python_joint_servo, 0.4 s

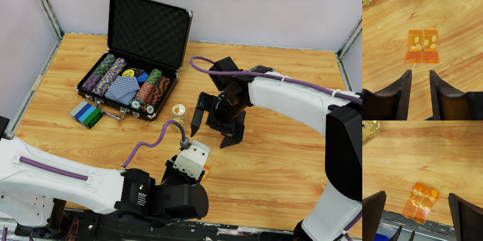R joints 35 102 72 -44 -9 45, 263 -61 76, 12 28 -95, -14 -95 -29, 85. L joints -86 87 45 -13 -47 -44, 129 -12 87, 75 -34 -57, -42 -90 -3, 25. Camera -110 -17 719, 55 5 -84, 10 -99 0
right.servo_j([0.614, 1.784, 1.253, -0.775, -0.159, 0.793])
right.gripper.move(0.085)
left.servo_j([-1.499, 1.513, 0.782, -0.230, -0.818, -0.773])
left.gripper.move(0.025)

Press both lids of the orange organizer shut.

right.servo_j([0.612, 1.954, 1.441, -1.085, -0.174, 0.998])
right.gripper.move(0.086)
left.servo_j([-1.507, 1.498, 0.775, -0.214, -0.820, -0.768])
left.gripper.move(0.024)
